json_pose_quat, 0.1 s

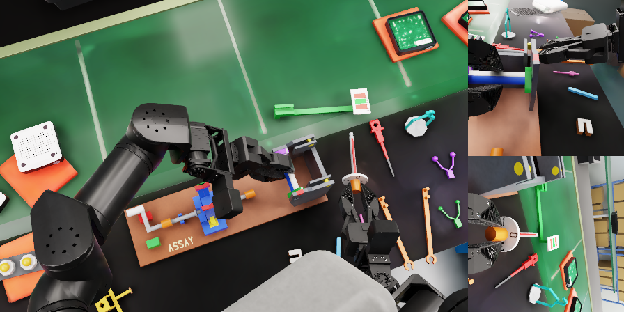R 304 -299 72, 84 -32 -44, -36 -93 -1, 20. L 376 -159 115, -26 -69 -67, 0 70 -72, 19. Camera 153 38 1142, 28 -9 -96, -32 -95 0
{"right": {"position": [0.304, -0.299, 0.072], "rotation": [0.091, 0.835, -0.158, 0.519], "gripper": 0.020}, "left": {"position": [0.376, -0.159, 0.115], "rotation": [0.123, -0.050, -0.913, 0.385], "gripper": 0.019}}

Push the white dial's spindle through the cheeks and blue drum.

{"right": {"position": [0.304, -0.299, 0.093], "rotation": [0.089, 0.833, -0.157, 0.522], "gripper": 0.007}, "left": {"gripper": 0.005}}
